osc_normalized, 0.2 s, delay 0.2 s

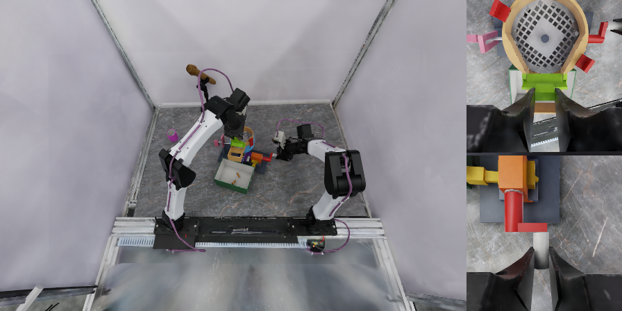R 343 -175 63, 25 72 -64, 95 -31 2, 17. L 335 24 247, 37 -18 -91, -26 -96 9, 22. Camera -173 0 971, 50 5 -87, 1 -100 -5

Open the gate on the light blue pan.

[0.000, 0.000, 0.000, 0.000, 0.000, 0.000, 1.00, -0.008, -0.001, -0.025, 0.000, 0.000, 0.000, 0.72]
